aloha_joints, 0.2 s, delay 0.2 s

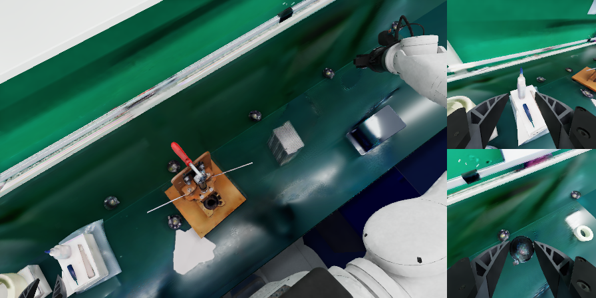R joints -53 -6 17 -57 103 25 4, 383 -703 126, 51 -25 -83, -47 -88 -2, 42. L joints 129 -59 -126 -105 -23 14 -48, 343 391 169, 79 -37 -49, -43 -90 0, 58. Camera 148 12 975, 28 -19 -94, -57 -82 0
[2.257, -1.029, -2.200, -1.833, -0.405, 0.248, -0.840, 0.64, -0.917, -0.101, 0.302, -0.988, 1.790, 0.428, 0.075, 0.47]

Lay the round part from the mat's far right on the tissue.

[2.257, -1.029, -2.200, -1.833, -0.405, 0.248, -0.840, 0.65, -0.857, 0.036, 0.336, -1.165, 1.778, 0.504, 0.018, 0.35]
